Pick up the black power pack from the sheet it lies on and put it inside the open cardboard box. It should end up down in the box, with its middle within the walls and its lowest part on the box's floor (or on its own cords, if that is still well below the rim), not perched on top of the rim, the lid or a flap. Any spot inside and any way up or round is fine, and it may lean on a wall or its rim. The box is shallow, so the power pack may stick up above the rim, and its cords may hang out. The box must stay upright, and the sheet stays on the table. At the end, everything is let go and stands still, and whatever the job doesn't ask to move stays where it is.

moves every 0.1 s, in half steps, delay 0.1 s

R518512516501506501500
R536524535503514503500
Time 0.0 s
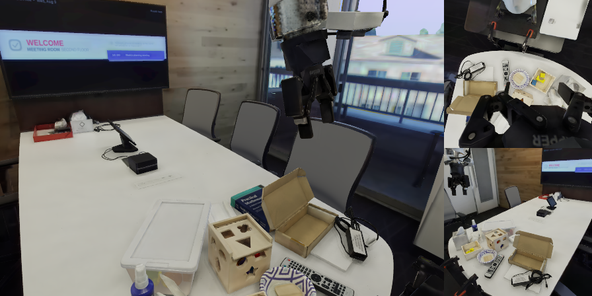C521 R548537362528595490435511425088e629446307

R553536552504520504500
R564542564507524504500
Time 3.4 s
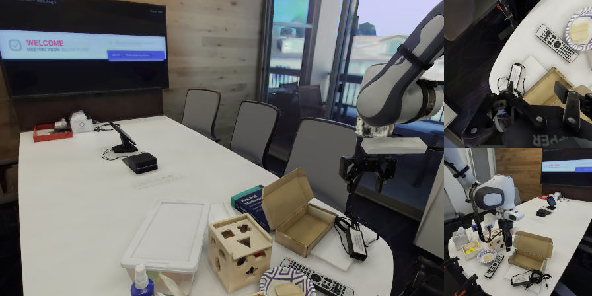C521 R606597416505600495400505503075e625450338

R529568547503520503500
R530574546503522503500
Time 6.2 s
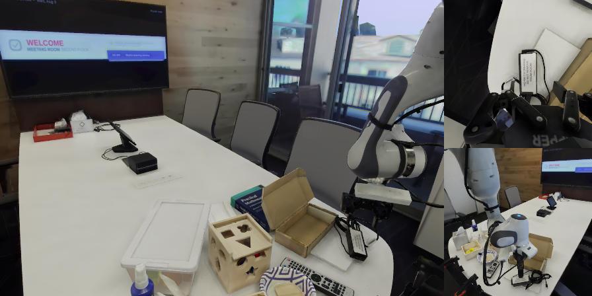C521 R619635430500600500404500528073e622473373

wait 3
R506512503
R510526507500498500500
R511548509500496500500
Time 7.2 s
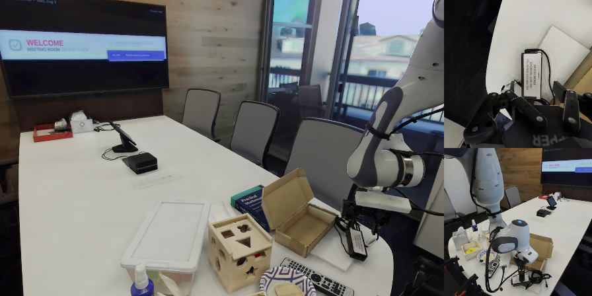C521 R620643430500600500403500526073e623480378

R500570508
R500556508
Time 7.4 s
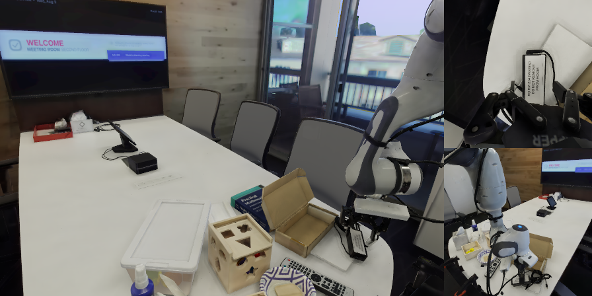C521 R620649430500600500403500526073e623484381

R500544508
R500530508
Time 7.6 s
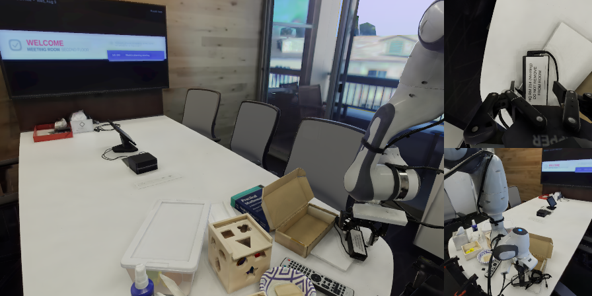C521 R620653430500600500403500526073e623488383

R500522506
R500512506500498500460
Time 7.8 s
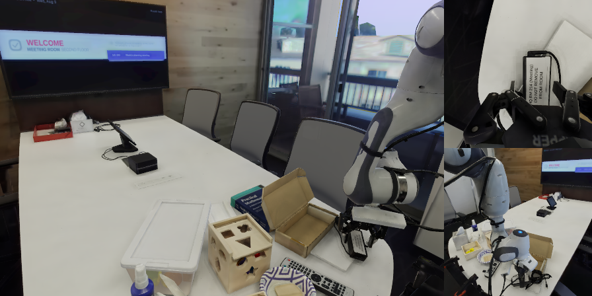C521 R620655430500600500403500526073e623490384

R501506504500498500460
R501504504500498500460
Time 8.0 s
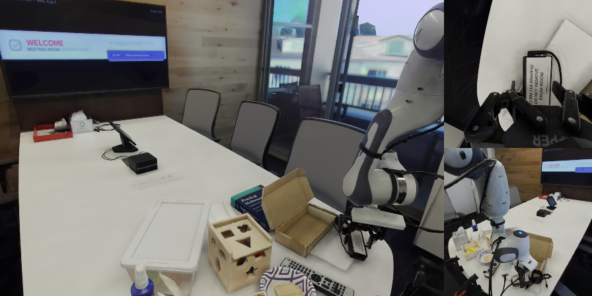C521 R620656431500600500403500525065e623491385

R501502504500498500460
R501502501500498500460
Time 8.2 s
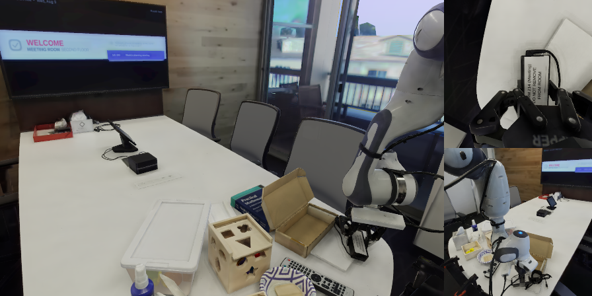C521 R620656431500600500403500525051e623491385

R501502501500498500460
R501502501500498500460
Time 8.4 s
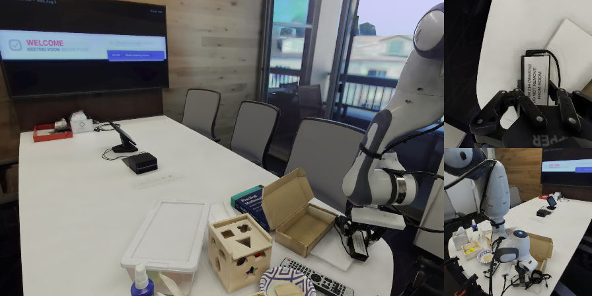C521 R620656431500600500403500525051e623491385

hold
hold
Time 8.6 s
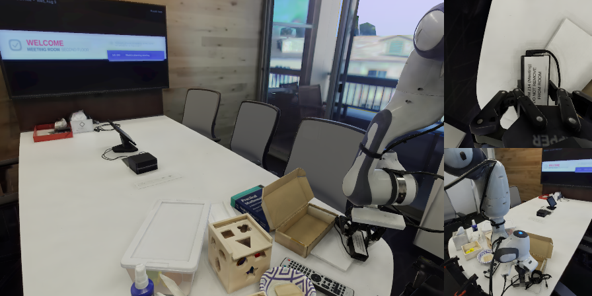C521 R620656431500600500403500525051e623491385

hold
hold
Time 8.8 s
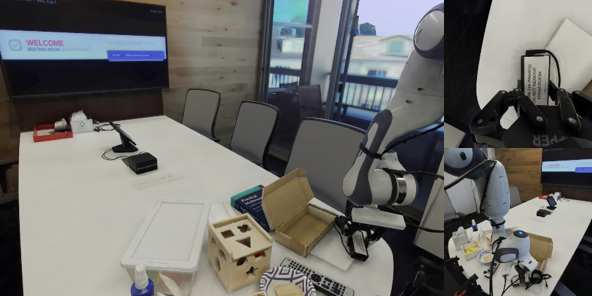C521 R620656431500600500403500525051e623491385

R500486503
R500470503
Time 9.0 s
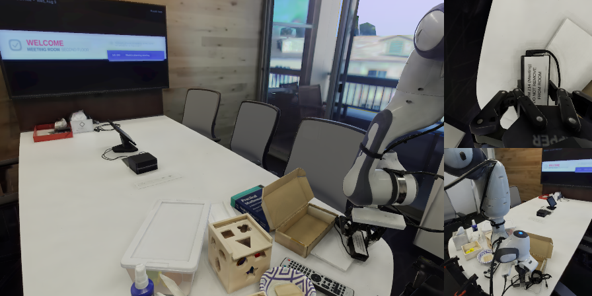C521 R620656431500600500403500524051e623491385

R496442507
R490416512
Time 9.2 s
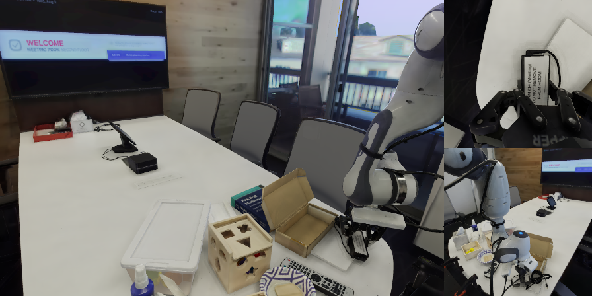C521 R620656431500600500403500524051e623491385

R481398518
R473388518
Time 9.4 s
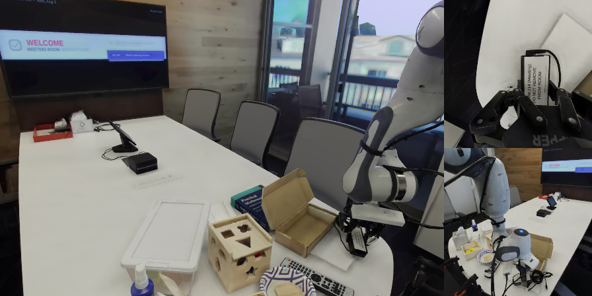C521 R620652434499600502403499524051e623489384

R476408507
R483434491494502497490
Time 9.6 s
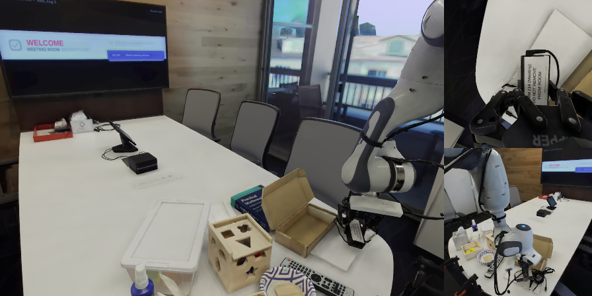C521 R618647437499600502403498523051e623485381

R492458480494504497490
R499472473494504497490
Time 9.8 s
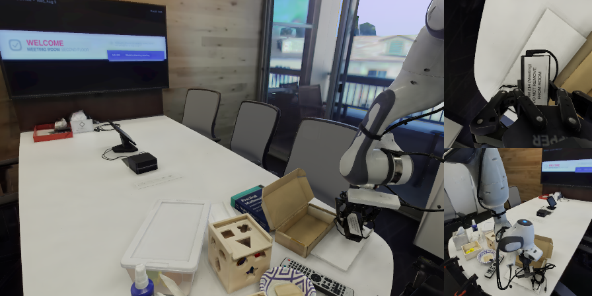C521 R616643439498600502403498522051e623482380

R502476473494506497490
R501474477494506497490
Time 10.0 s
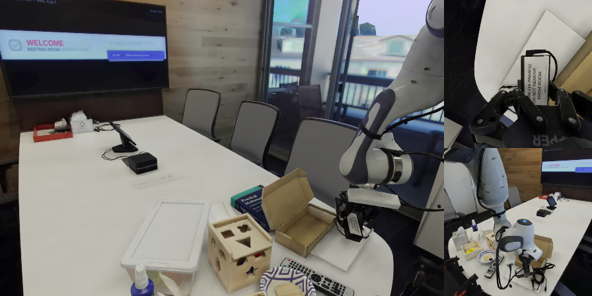C521 R616643438498600502403498523051e623482379

R499474482497504497490
R496478487
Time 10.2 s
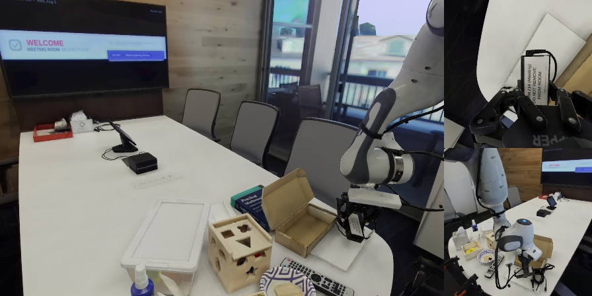C521 R617642437499600501403499524051e622481379

R497484491
R499494496
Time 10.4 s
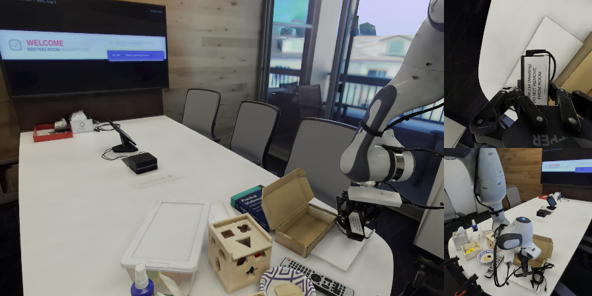C521 R616640436500600500403500524051e621479377

hold
R503506503
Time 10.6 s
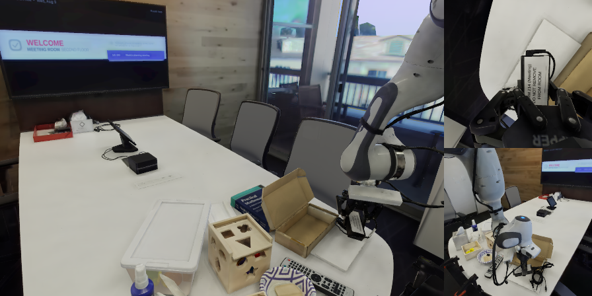C521 R616639435500600500403500524051e621478377

R500506503
R500506503
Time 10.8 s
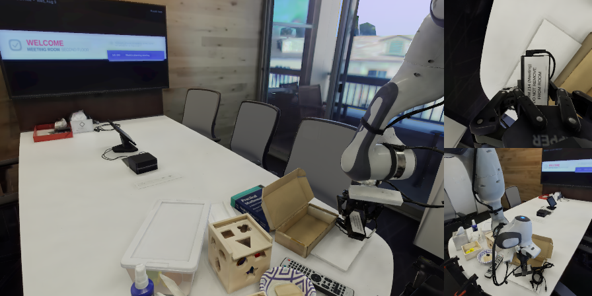C521 R617639435500600500403500525051e621478377

R498506504
R498506504
R498506504
R498506504
R498506504
R498506504
R498506504
R498504504
R500504506
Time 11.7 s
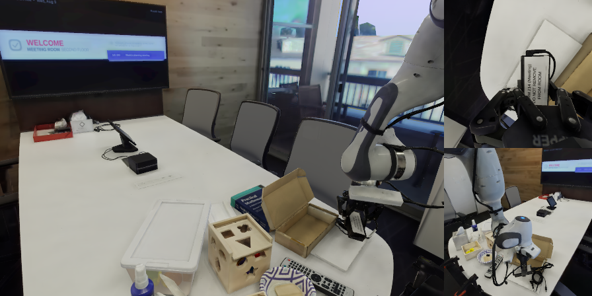C521 R617639435500600500403500525051e621478377

R498502504
hold
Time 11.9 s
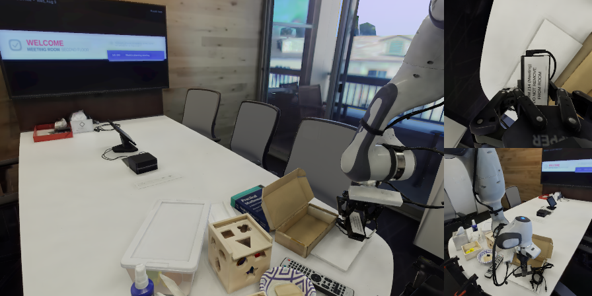C521 R617640435500600500403500525051e621479377

hold
hold
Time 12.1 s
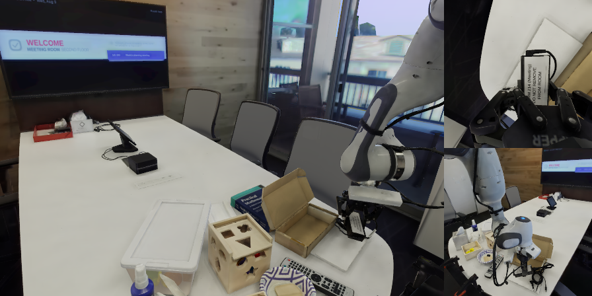C521 R617640435500600500403500525051e621479377

hold
R488486514500508500490
R478474526500518500490
R461466546500530500490
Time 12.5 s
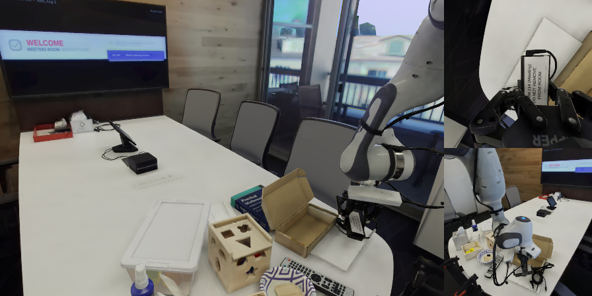C521 R616639437500600501404500526051e621479377

R448462555497538500490
R459468541496530498490
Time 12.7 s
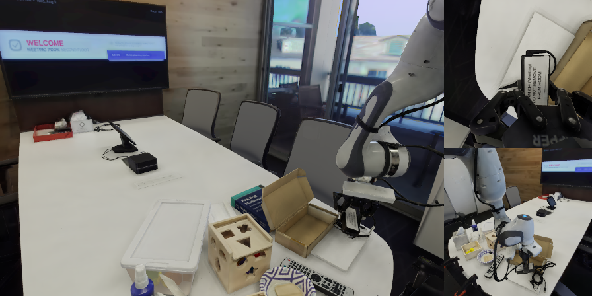C521 R613638440499600501406498533051e619479377

R459474547497532497490
R459482553496536496490
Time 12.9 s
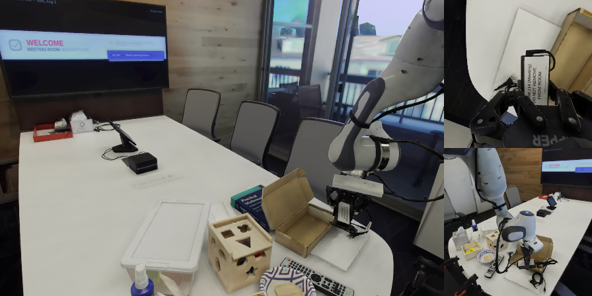C521 R609635444498600502408498540051e617479376

R468488547496534496490
R459502556496536496490
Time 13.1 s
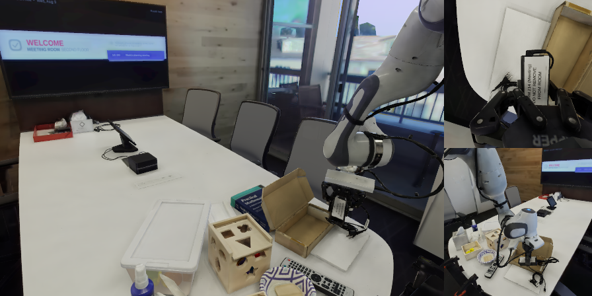C521 R606634448498600501412498548051e614479376

R456514561497540497490
R465518553497534497490
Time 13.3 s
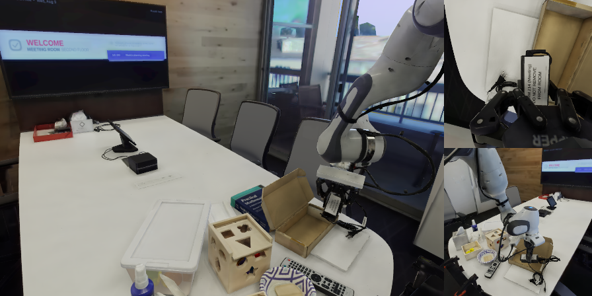C521 R602633452498600501416498555051e612481376

R466538552496528496490
R469556552496522496490
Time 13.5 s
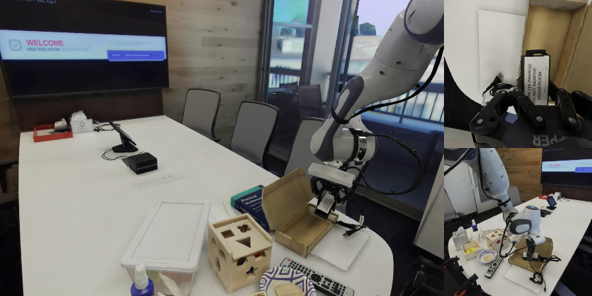C521 R598634455498600501421498562051e609484378

R476554545496518496490
R485566536497512494490
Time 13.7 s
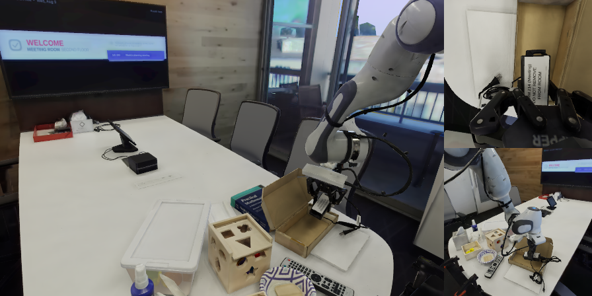C521 R596638458498600501424498565051e608488380

R492570527497508494490
R497566520499506496490
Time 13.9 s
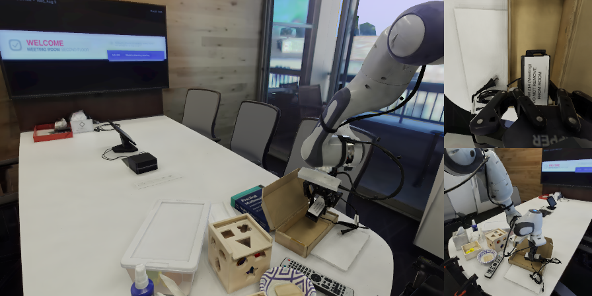C521 R594643460498600501426498567051e606493382

R498558516
R498548516
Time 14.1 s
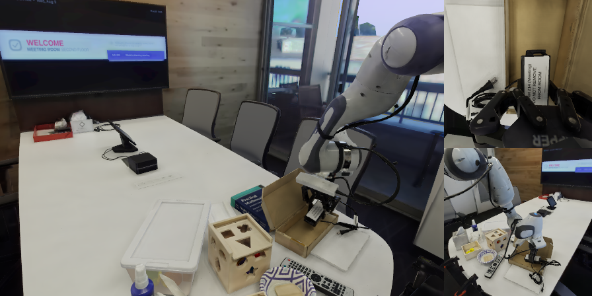C521 R594648461499600500426499567051e605497383

R498536516
R498530516
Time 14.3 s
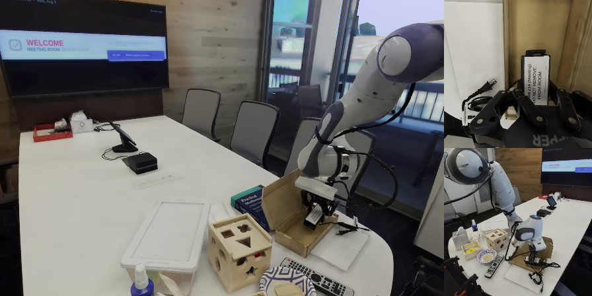C521 R594651461499600499426500567051e605500385

R500522514
R500520511
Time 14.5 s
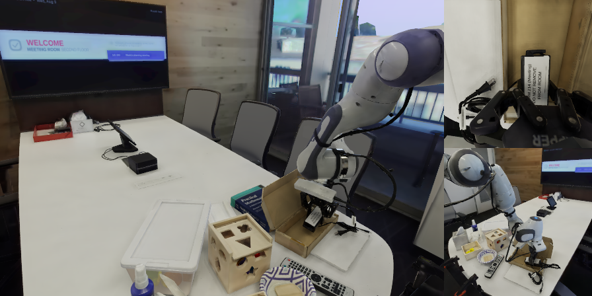C521 R594653461499600499426500567051e605502385

R500520511
R501522510
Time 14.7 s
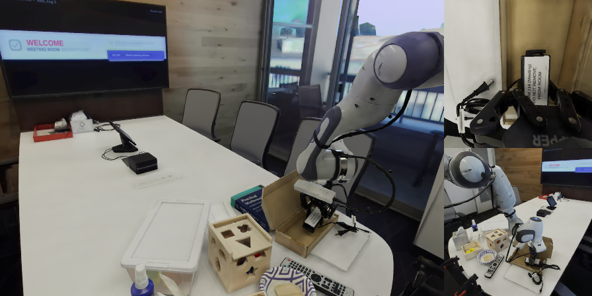C521 R594654462499600499426500567051e605503385

R500526508
R501522507
